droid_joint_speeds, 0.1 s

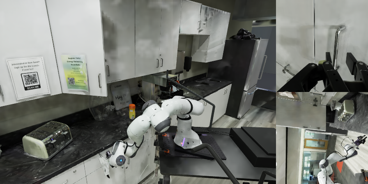R joints 49 75 -34 -96 -54 155 -132, 632 57 -105, 47 -64 -60, 44 -42 79, 33. Camera 302 1081 883, 6 -94 -33, -100 -7 0

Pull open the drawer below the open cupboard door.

[-0.02, 0.03, 0.00, 0.04, 0.01, 0.01, 0.00, 0.63]
